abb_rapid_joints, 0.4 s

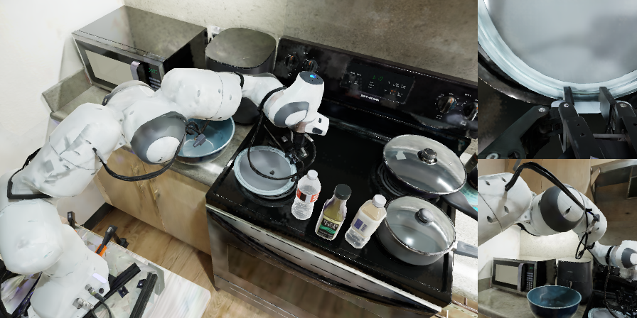R joints -34 49 0 -70 2 119 5, 626 -415 20, -1 4 -100, 62 78 2, 31. Camera -129 -550 853, 60 27 -75, 42 -91 1
MoveAbsJ [-34.3,49.1,0.3,-70.2,2.0,118.5,4.5], vmax, fine, tool0;
g_MoveTo 30.8;

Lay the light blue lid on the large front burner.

MoveAbsJ [-34.0,49.8,0.1,-69.4,1.7,119.0,4.8], vmax, fine, tool0;
g_MoveTo 0.3;
